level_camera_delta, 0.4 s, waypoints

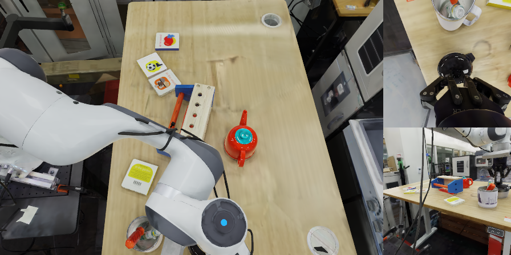R 54 756 45, 0 100 0, 19 0 98, 30. Camera 848, 1 89 45, 100 -1 0

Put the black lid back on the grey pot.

R501502500500500500515
